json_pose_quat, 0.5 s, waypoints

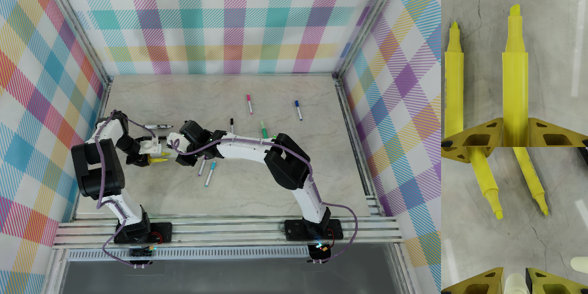R 270 180 76, 15 63 -76, 95 -30 -7, 13. L 269 307 55, -3 -35 -93, -100 -4 5, 14. Camera -188 32 982, 48 -1 -88, -2 -100 0
{"right": {"position": [0.270, 0.180, 0.076], "rotation": [0.228, -0.765, -0.545, -0.257], "gripper": 0.013}, "left": {"position": [0.269, 0.307, 0.055], "rotation": [0.141, 0.713, -0.677, 0.112], "gripper": 0.014}}

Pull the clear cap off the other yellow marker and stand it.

{"right": {"position": [0.271, 0.164, 0.020], "rotation": [0.173, -0.773, -0.556, -0.251], "gripper": 0.000}, "left": {"position": [0.259, 0.313, 0.017], "rotation": [0.153, 0.698, -0.694, 0.088], "gripper": 0.000}}
